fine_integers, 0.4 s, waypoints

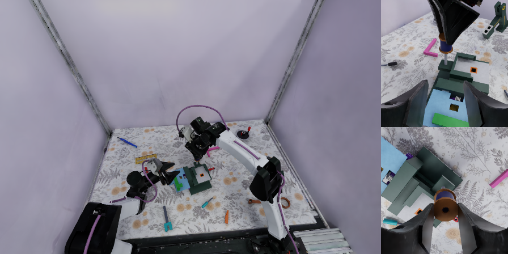R 394 -10 166, 28 40 -87, 83 -56 1, 32. L 326 105 171, 51 -86 7, -86 -51 1, 47. Camera -95 53 879, 70 -5 -72, -9 -100 -2
39416,-990,16556,-25058,-13388,-6614,3165,32632,10500,17131,15299,-8589,16266,4741

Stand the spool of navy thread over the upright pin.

39292,-764,16358,-25063,-13425,-6605,0,32633,10494,17150,15290,-8591,16274,4752
